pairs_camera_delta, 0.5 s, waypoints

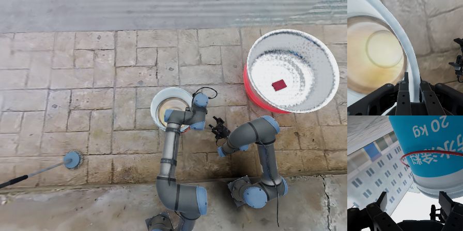R 297 39 1410, -75 -65 -12, -47 66 -58, 88. L 139 -11 1247, -3 23 97, 98 22 -3, 14. Camera 1555, 0 -23 -97

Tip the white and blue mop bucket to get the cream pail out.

R: position x=+0 y=+0 z=+0 | L: position x=-21 y=-15 z=-89 rotation rx=-1.7 ry=+9.3 rz=-6.6 grip=-14
